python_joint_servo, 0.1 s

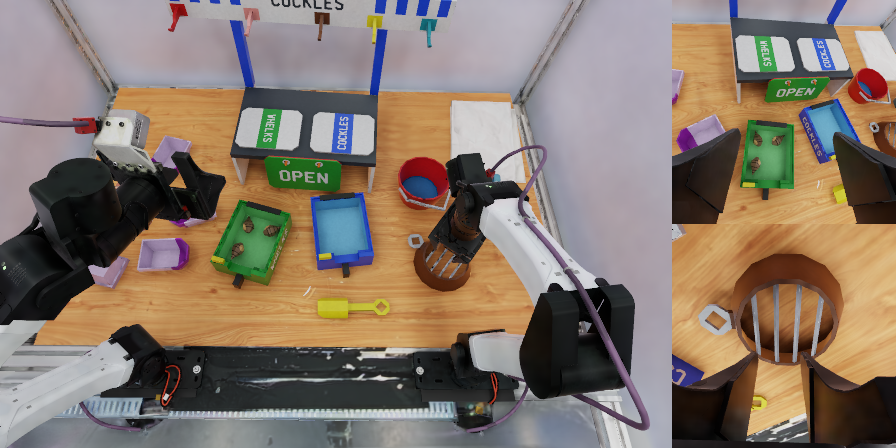R joints 7 76 50 -52 11 44, 228 -284 77, 22 -15 -96, -62 -79 -2, 38. L joints -39 44 62 -34 -19 -20, 236 171 334, 90 -32 -28, -26 -94 24, 85. Camera -112 -39 855, 46 -1 -89, 0 -100 2
right.servo_j([0.119, 1.320, 0.875, -0.915, 0.183, 0.767])
right.gripper.move(0.038)
left.servo_j([-0.687, 0.769, 1.079, -0.594, -0.336, -0.342])
left.gripper.move(0.085)

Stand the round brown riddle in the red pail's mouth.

right.servo_j([0.116, 1.322, 0.863, -0.911, 0.189, 0.770])
